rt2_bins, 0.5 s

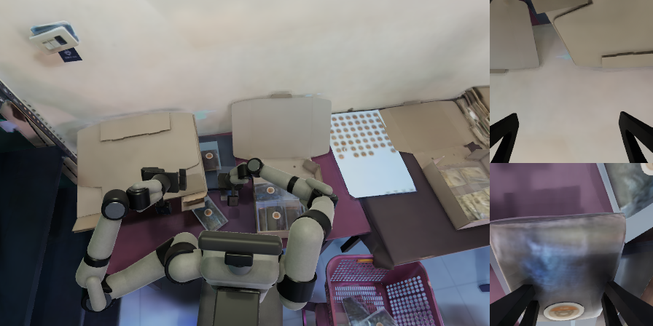R 400 98 76, 11 30 -95, -20 94 28, 50. L 281 252 415, 79 -3 -61, 0 100 -4, 89. Camera -181 -17 1263, 51 3 -86, 7 -100 1

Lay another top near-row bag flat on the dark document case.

0 134 149 119 129 128 130 123 128 128 128 128 128 128 1
